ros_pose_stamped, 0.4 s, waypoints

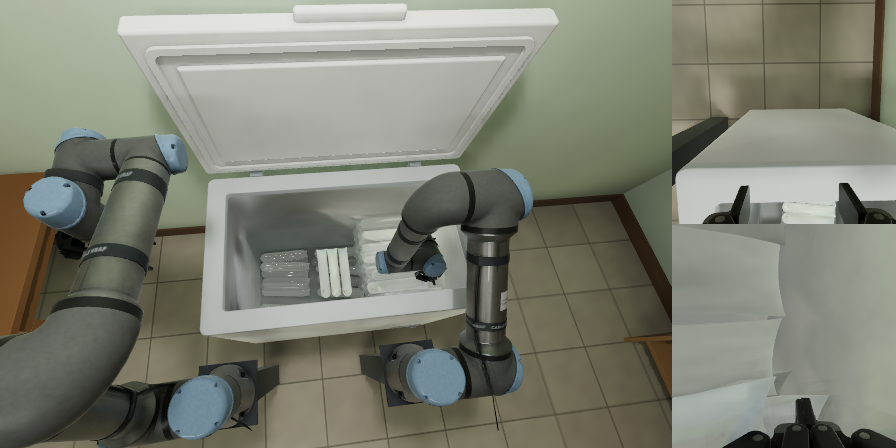R 298 -490 444, -44 -36 -82, 17 -93 32, 0. L 351 409 910, 0 0 -100, 100 0 0, 64. Camera 78 1 1688, 38 -9 -92, -11 -99 5
right_pose: {position: {x: 0.2982, y: -0.4902, z: 0.4438}, orientation: {x: 0.953, y: 0.045, z: -0.241, w: 0.178}}
right_gripper: {position: 0.0002}
left_pose: {position: {x: 0.3505, y: 0.4085, z: 0.9099}, orientation: {x: -0.708, y: -0.706, z: 0.001, w: 0.001}}
left_gripper: {position: 0.0644}

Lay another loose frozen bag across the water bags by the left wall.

right_pose: {position: {x: 0.2980, y: -0.4870, z: 0.4373}, orientation: {x: 0.956, y: 0.041, z: -0.240, w: 0.161}}
right_gripper: {position: 0.0000}
left_pose: {position: {x: 0.3505, y: 0.4086, z: 0.9098}, orientation: {x: -0.708, y: -0.706, z: 0.001, w: 0.001}}
left_gripper: {position: 0.0638}
